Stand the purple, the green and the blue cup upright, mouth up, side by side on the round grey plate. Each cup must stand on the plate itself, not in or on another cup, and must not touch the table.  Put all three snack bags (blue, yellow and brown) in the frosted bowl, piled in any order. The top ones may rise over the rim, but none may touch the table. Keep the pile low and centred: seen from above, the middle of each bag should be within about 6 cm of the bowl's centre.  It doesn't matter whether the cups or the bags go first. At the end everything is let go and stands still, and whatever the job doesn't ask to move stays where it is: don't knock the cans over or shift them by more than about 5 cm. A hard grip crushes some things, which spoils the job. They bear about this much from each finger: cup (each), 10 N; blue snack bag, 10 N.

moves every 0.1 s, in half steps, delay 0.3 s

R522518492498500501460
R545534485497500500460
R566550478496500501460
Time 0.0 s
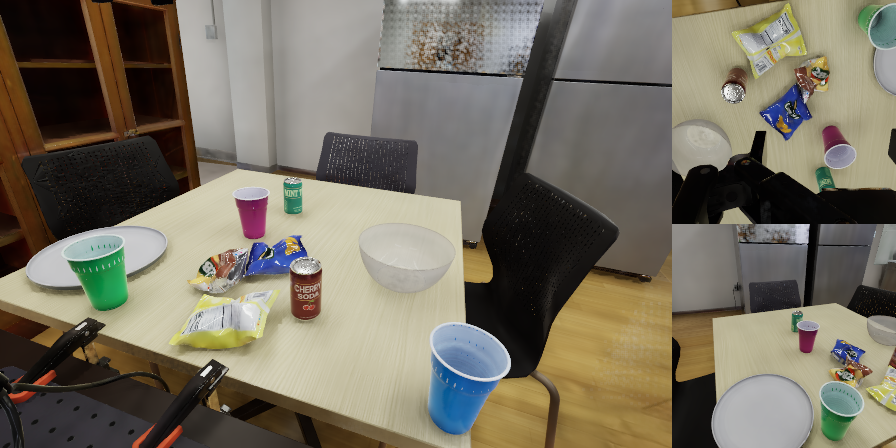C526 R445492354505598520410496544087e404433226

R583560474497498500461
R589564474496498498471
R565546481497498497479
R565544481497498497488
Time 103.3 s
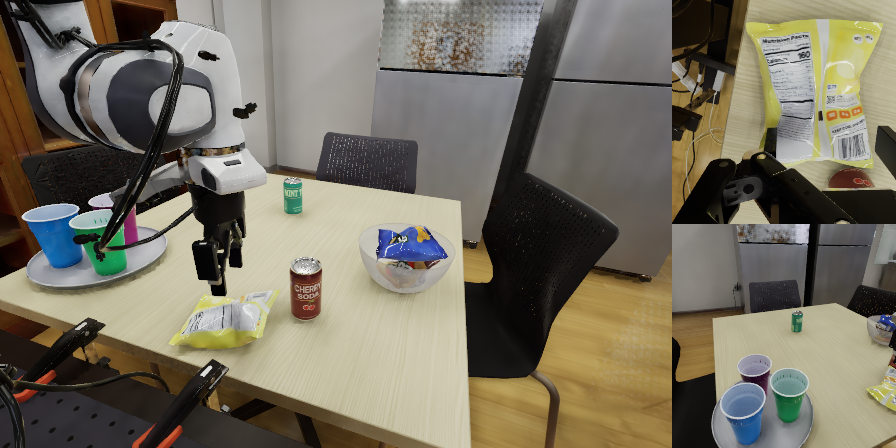C526 R459583359501600500507500600072e432421308

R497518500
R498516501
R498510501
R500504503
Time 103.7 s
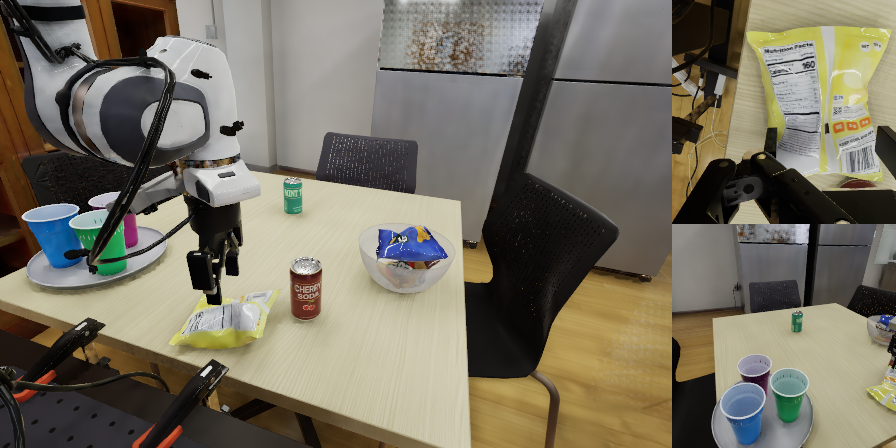C526 R458586358501600499509501600072e433423311

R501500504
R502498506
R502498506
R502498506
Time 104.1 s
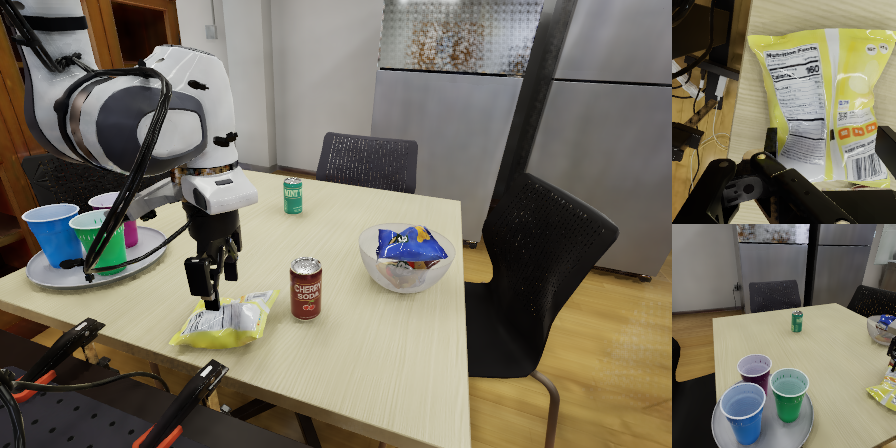C526 R457588358501600499510501600072e434424313

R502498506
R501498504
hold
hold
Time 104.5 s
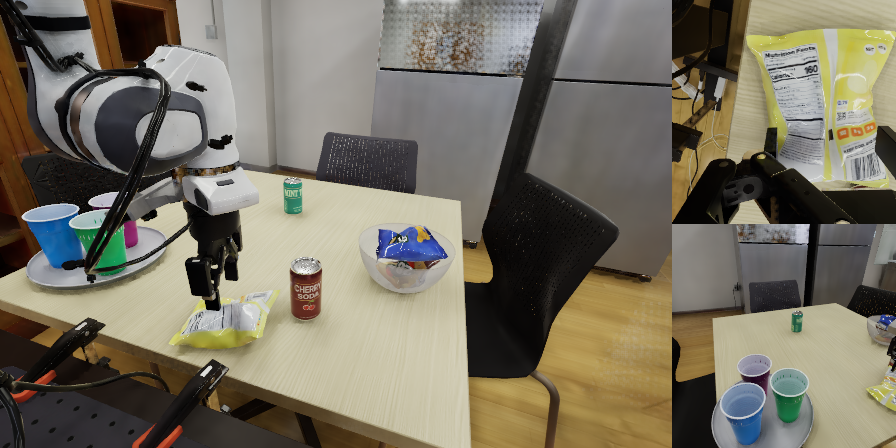C526 R457588358500600500510500600072e434424313

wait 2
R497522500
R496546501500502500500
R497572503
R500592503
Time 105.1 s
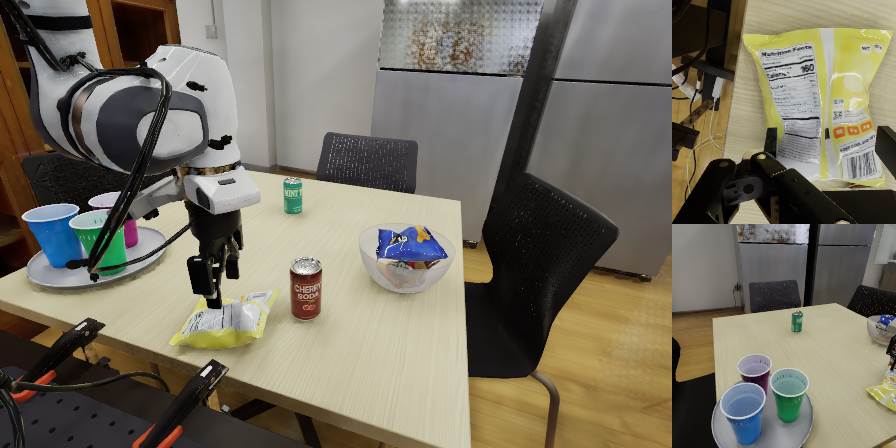C526 R457588359500600500510500600072e434424314

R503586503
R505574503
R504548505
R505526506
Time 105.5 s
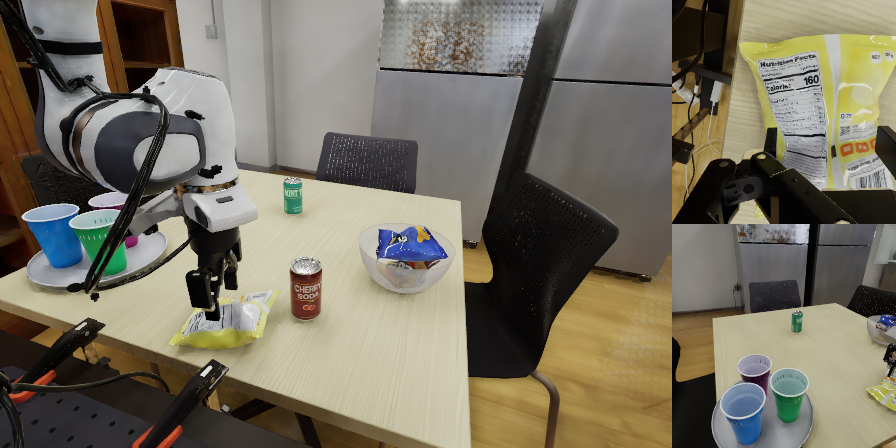C526 R456595358500600501510500599072e438429320

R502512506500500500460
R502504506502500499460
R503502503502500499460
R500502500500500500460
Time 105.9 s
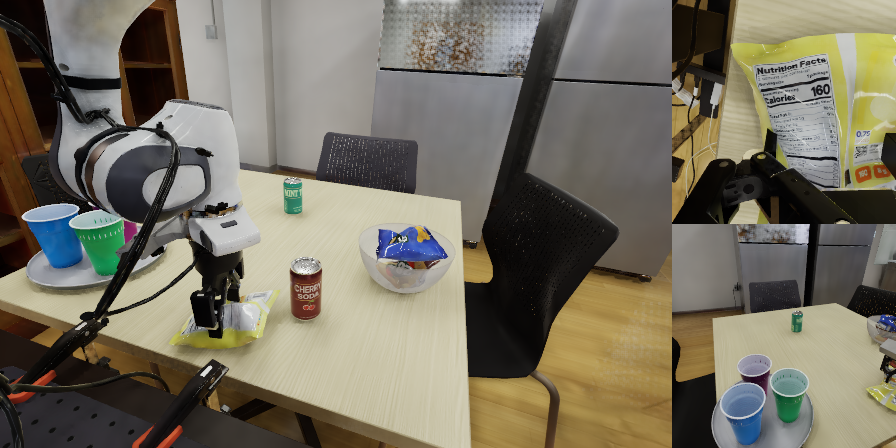C526 R457602358500600500510501599070e442435327

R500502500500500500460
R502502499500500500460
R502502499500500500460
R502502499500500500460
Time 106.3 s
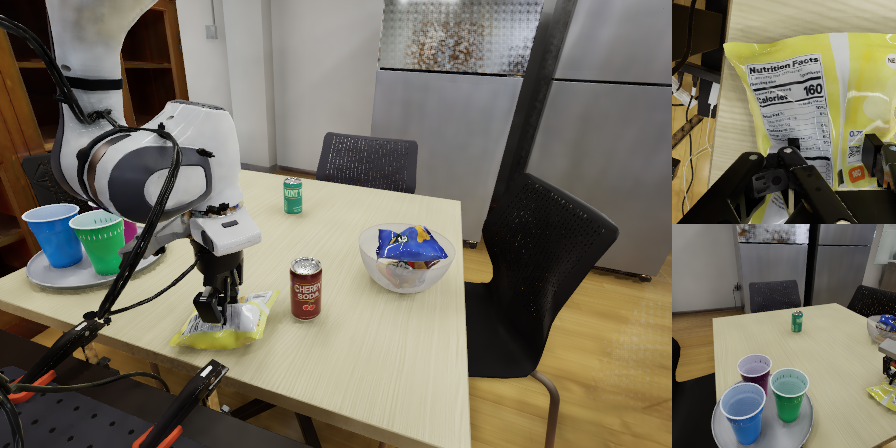C526 R457602359500600500510500599044e442435327

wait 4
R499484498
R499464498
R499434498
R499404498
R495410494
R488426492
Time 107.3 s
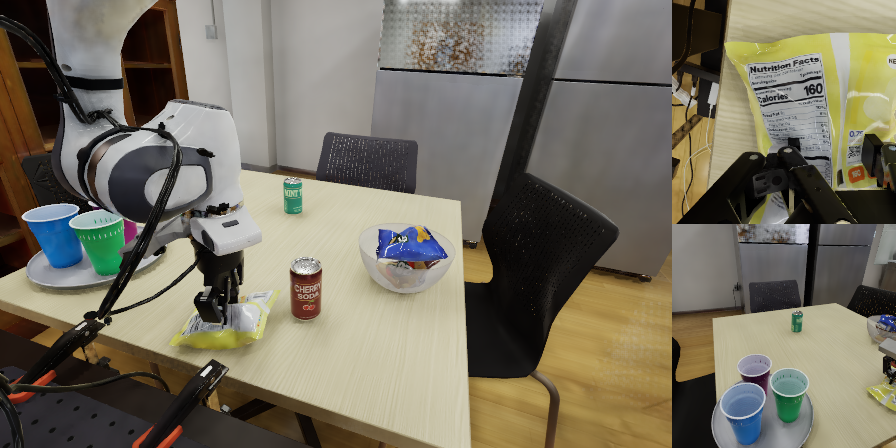C526 R457602359500600500511500599044e442434326

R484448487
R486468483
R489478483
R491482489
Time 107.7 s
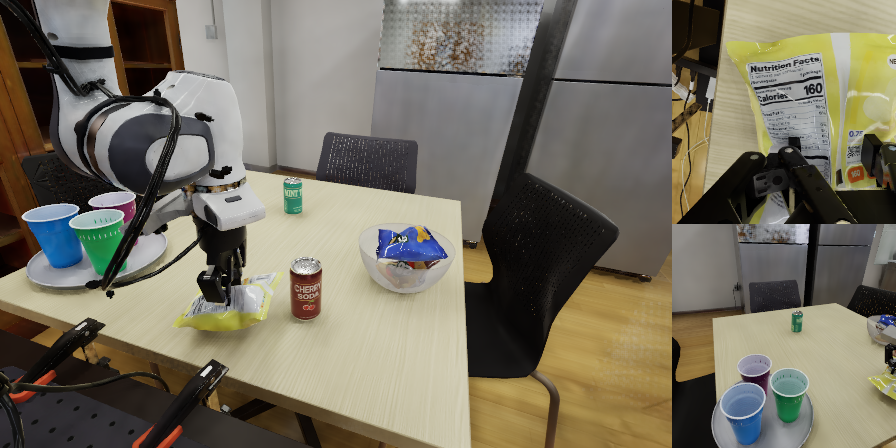C526 R458594361500600501510499600043e437429320

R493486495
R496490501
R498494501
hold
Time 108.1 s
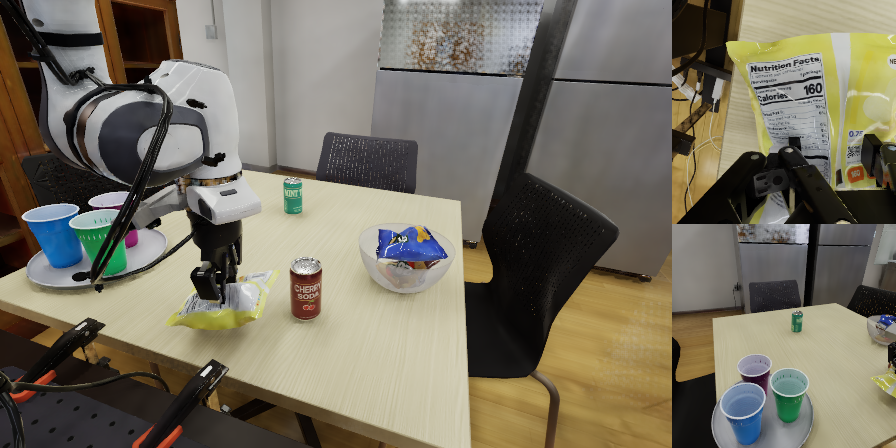C526 R457591359500600500509500600043e435426317

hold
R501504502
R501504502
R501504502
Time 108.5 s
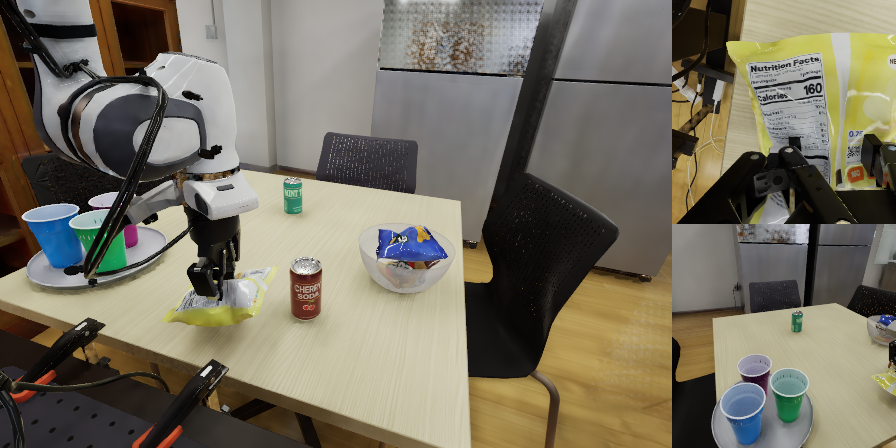C526 R457590359500600500510500599043e435425316

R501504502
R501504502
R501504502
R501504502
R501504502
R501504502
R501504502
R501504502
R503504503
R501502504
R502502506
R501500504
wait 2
